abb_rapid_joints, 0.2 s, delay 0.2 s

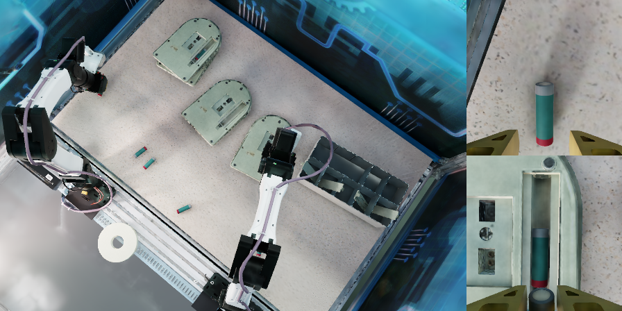R joints 21 113 87 -40 3 9, 440 -142 87, 40 11 -91, 21 -98 -3, 13. L joints 36 92 56 -41 3 12, 266 485 58, 23 11 -97, 40 -92 -1, 26. Camera 138 -195 1281, 17 13 -98, 62 -79 0
T_ROB_R: MoveAbsJ [21.2,112.9,86.8,-39.6,3.0,9.1], vmax, fine, tool0;
T_ROB_R: g_MoveTo 13.0;
T_ROB_L: MoveAbsJ [35.7,91.9,56.5,-40.6,2.9,12.1], vmax, fine, tool0;
T_ROB_L: g_MoveTo 26.4;

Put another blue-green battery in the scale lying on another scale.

T_ROB_R: MoveAbsJ [21.2,121.4,96.2,-34.1,5.4,9.0], vmax, fine, tool0;
T_ROB_R: g_MoveTo 0.0;
T_ROB_L: MoveAbsJ [35.3,94.6,56.0,-37.4,2.7,11.8], vmax, fine, tool0;
T_ROB_L: g_MoveTo 27.0;
